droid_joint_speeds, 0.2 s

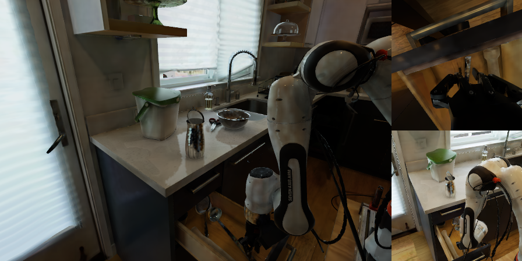R joints 19 42 0 -147 -7 188 44, 345 134 -273, -4 1 -100, 32 95 -1, 35. Camera 167 664 419, 62 -69 -37, -74 -67 1

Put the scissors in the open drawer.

[-0.17, -0.57, 0.11, -0.24, -0.04, -0.31, -0.02, 0.51]
